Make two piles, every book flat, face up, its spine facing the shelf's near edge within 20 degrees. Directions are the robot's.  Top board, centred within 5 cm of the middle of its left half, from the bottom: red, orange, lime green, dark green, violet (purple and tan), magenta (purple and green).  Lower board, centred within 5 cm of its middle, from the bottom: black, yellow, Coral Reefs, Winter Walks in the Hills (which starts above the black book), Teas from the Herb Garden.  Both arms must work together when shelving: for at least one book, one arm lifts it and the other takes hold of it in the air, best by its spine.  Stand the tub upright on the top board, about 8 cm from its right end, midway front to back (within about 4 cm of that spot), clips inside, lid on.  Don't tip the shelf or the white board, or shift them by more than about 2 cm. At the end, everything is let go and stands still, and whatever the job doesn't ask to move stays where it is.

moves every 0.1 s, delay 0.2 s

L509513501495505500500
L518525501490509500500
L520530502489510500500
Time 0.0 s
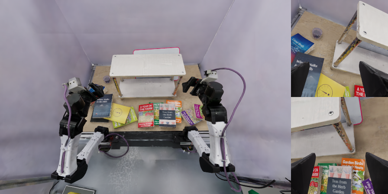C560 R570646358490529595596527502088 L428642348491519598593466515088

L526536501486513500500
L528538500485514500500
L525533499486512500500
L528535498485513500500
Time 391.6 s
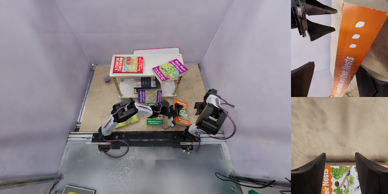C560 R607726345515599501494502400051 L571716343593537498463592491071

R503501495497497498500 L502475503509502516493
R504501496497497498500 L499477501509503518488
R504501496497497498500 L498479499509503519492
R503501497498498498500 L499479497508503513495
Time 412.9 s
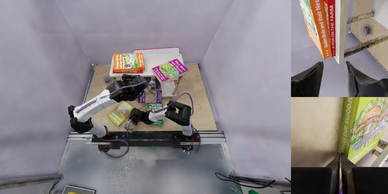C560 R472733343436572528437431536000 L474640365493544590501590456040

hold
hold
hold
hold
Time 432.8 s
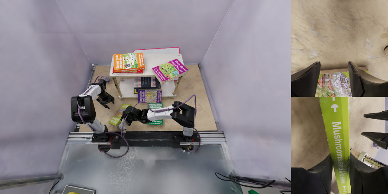C560 R459716335425564516446426541024 L429725359497600502562500579050

hold
hold
hold
hold
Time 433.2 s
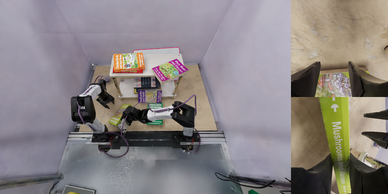C560 R459716335425564516447427542024 L429725359497600502562500579050

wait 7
R500486499
R500470499
R500449497502503501490
R498430496506506503490
R493410497512510508490
R489417504514509511490
R490410509517513513490
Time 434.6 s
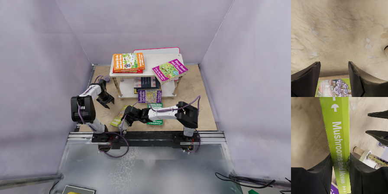C560 R463711330429569513443432546024 L429725359497600502562500579050

R495408512518516513490
R496424514517515510490
R497413511518516512490
R498427514515513512490
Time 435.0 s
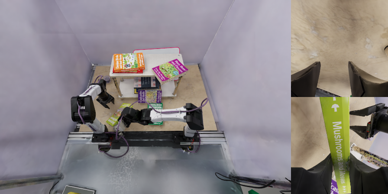C560 R461694327428565523449427544024 L429725359497600502562500579050

R501416514517516513490
R501428515515513512490
R503414513517516513490
R502424514515513513490
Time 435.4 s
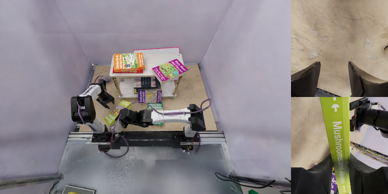C560 R461683325428561533454422543024 L429725359497600502562500579050

R503435515514512512490
R502450516511509510490
R503460517510508508490
R501461515509507508490
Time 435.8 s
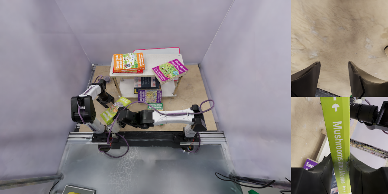C560 R461672325428555541460418540024 L429725359497600502562500579050

R499460515509506509490
R499461514509506509490
R500469512508505508490
R501480509506504505490
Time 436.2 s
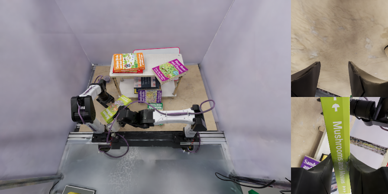C560 R461668326428552545463416539024 L429725359497600502562500579050

R500489506504502503490
R499496503
hold
R499502499
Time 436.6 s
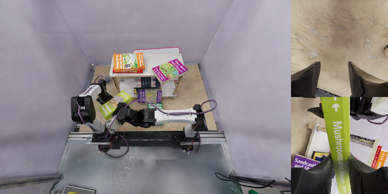C560 R461662329427547550468412535024 L429725359497600502562500579050

R499503499
R499503499
R500503499
R499503498
R499503498
R499503499
R500503499
R499503499
R499503498
R500503499
R500503499
R500503499
R513483502503506500490 L497483503507499501500
R527463505506512501490 L494467505515498502500
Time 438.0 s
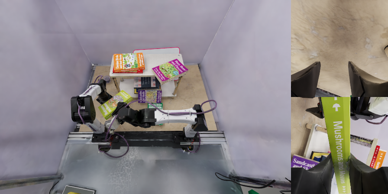C560 R461662329427546550469412535024 L429725359497600502562500579050

R540444511510518502490 L491452507521497502500
R550429516512523504490 L489446506524497503500
R544444516510520503490 L490465502515497502500
R542448526510522502490 L491469502513497502500
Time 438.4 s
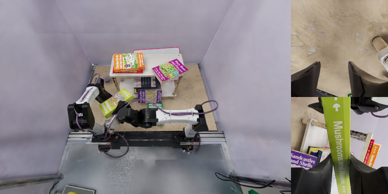C560 R465654329429543556471410532024 L428715361496598519561488578050

R537454534511523501490 L491469502513497502500
R528454546511524500490 L489459504518497503500
R519452556512525501490 L489448506523497504500
R510460565513526499490 L489444507525497504500
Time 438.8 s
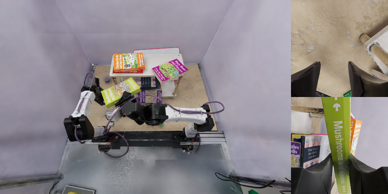C560 R475631335437529572488405528024 L425702360493593537559474577050

R503469567513525497490 L488443509524497504500
R498485561510522495490 L489447511522497504500
R495494555508519495490 L490450512521498504500
R495500551507517495490 L491455512519498504500
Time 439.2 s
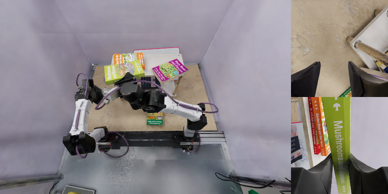C560 R477616356455517587500402519024 L423688360488582557557459571050

R496503536505513495490 L492464512515499503500
R497516532504510496490 L491457514518498503500
R497528529503509496490 L490450515522498504500
R497531525502507496490 L491450515522498504500
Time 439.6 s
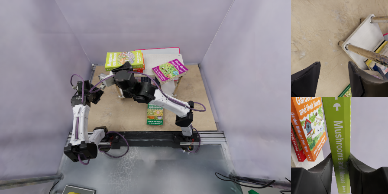C560 R477615368466513593502401514024 L422681359486575564556452568050

R499533521501505497490 L491444514524498505500
R502527514502503499490 L492444514524498505500
R502525510 L491446515523498504500
R504514505 L492456514518499503500
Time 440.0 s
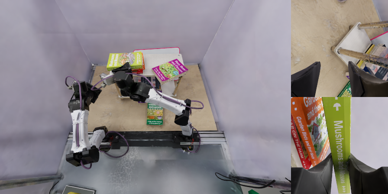C560 R475625375471513595499401513024 L420671359483564574556444561050

R506503504502501503490 L493458514517499503500
R507502504 L494459513516499503500
R506505504 L495461513515499503500
R506506504 L494461512515499503500
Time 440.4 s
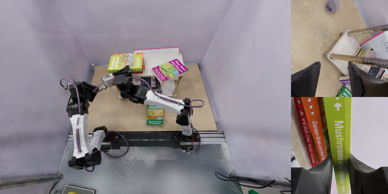C560 R474631376473512595499401512024 L419663359480554582556438555050

R505507503 L494462512515499503500
R505506503 L494464511514499503500
R504507503 L495464511514499503500
R504508503 L495464511514499503500
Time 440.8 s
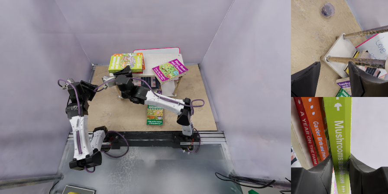C560 R475633377473511596501401511023 L418660359479549584556435552050

R504509503499500497490 L495465511513499503500
R504509503499499497490 L495468511512499502500
R504509503499499497490 L496470511511499502500
R504509503499500497490 L496473510510500502500
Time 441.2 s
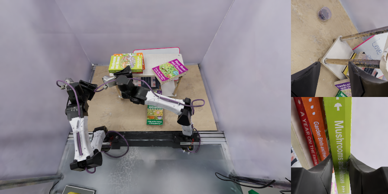C560 R475633377473510596502401511023 L418657359478546586557434549050

R504508503499500497490 L496474510510500502500
R503508503499500496490 L496474510509500502500
R503508503499500496490 L496474510509499502500
R503508503499500497490 L497477509508500502500
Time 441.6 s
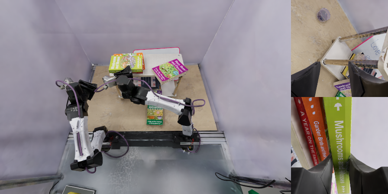C560 R475633377472509596502401510023 L418656359478544587557433548050

R503508502498500497490 L498485508506500501500
R502507502498501497490 L498494506
R501507502498501497490 L499500503
R500507501498501497490 L499502501
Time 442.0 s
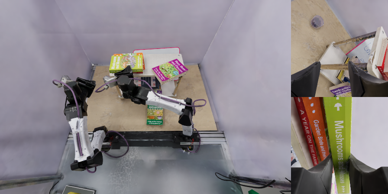C560 R476633378472509595502401510023 L417650361478537590558431543050

R500507501499501497490 L500502499
R500506500 L501502499
R500506500 L501502499
R500506500 L501502499
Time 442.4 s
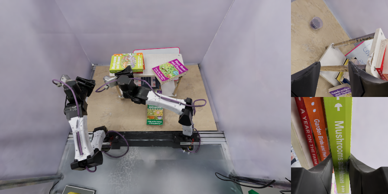C560 R476633378472510595501401511023 L417649362477536590558430542050

R500505500 L501502499
R500505500 L501502499
R500505500 L501502499
R500504500 L500502499
R500504500 L500502499
R500504500 L500502499
R500504500 L501502499
R500504500 L500502499
R500504500 L500502499
R499504500 L500502499
R499504501 L500502499
R500504501 L500502499
R499504500 L500502499
R499504500
R500503501499500499505
R500503501
R500503501499500499514
R500503502499500499512
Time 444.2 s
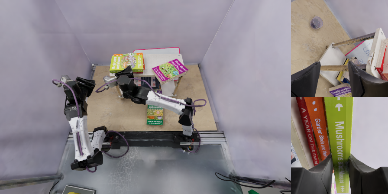C560 R476634378472510596500401511023 L417650362477537590558430543050

R500501502500500500527
R497494501501498504517
R496490489502497506513
R494490478502496506500
